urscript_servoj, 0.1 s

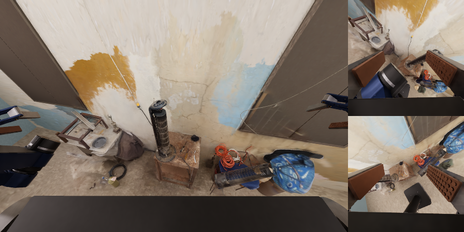R joints 77 -44 -152 -67 -123 -89, 292 -470 809, 56 4 -82, -53 -75 -40, 75. L joints -115 -79 -152 114 -150 153, 287 488 793, 74 -7 -67, 33 -83 45, 75. Torso joints 357. Base. Camera 21 2 1085, 71 0 -71, 0 -100 0
servoj([1.3509, -0.7743, -2.6569, -1.1770, -2.1510, -1.5541]) # right
rq_move(1) # right
servoj([-2.0014, -1.3853, -2.6521, 1.9840, -2.6241, 2.6695]) # left
rq_move(1) # left
set_torso([0.357])
set_base([0.000, 0.000, 0.0000])

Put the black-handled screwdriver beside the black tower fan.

set_base([0.009, 0.004, 0.0066])
